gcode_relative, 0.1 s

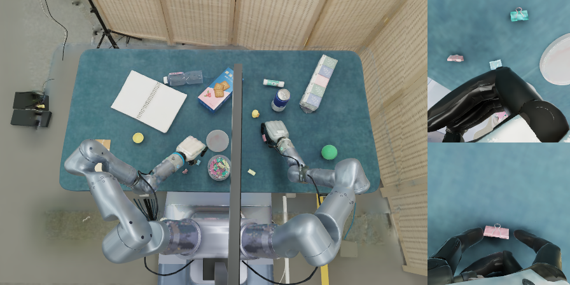R 424 -197 11, -12 29 -95, 92 39 0, 38, tips -3 101 112, -21 133 132, -26 79 87, -42 75 79, -59 69 77. L 301 90 79, -20 -22 -95, 74 -67 0, 25, tips 2 92 117, 21 118 144, 30 69 105, 44 68 91, 58 62 77. Camera 23 19 1207, 29 1 -96, 3 -100 0

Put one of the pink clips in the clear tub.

T1 G91 G1 X-0.3 Y0.5 Z-0.1 A0.0 B0.0 C0.0 S44.3
T2 G91 G1 X1.4 Y2.9 Z-10.6 A0.2 B-0.1 C2.7 S35.2
